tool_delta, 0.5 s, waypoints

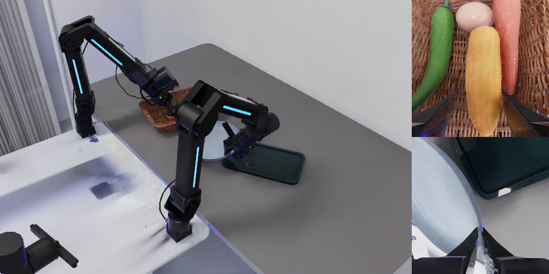R 69 892 1007, -40 84 37, 51 53 -68, 4. L -122 928 1309, 47 83 29, 51 1 -86, 57. Camera 975, 0 63 78, 100 0 0

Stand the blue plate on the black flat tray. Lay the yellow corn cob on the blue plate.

R499500500504493504496 L502501509500502500479
